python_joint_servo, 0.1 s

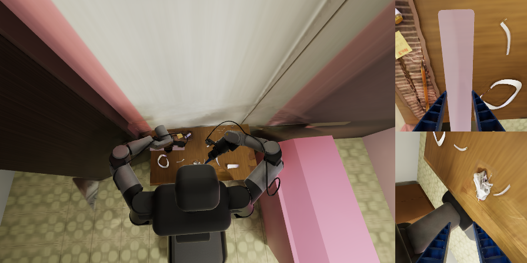R joints -76 -68 96 -98 42 -54 72, 235 -111 145, -41 58 -71, 41 -58 -71, 34. L joints -73 50 -81 -93 -102 -70 -59, 369 161 78, -1 0 -100, -100 5 1, 36. Camera 62 -34 1324, 32 -2 -95, -6 -100 0
right.servo_j([-1.321, -1.191, 1.684, -1.708, 0.728, -0.950, 1.258])
right.gripper.move(0.034)
left.servo_j([-1.272, 0.867, -1.413, -1.623, -1.788, -1.218, -1.026])
left.gripper.move(0.036)

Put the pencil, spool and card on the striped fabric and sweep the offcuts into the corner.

right.gripper.move(0.035)
left.servo_j([-1.267, 0.885, -1.416, -1.676, -1.820, -1.202, -1.045])
left.gripper.move(0.020)
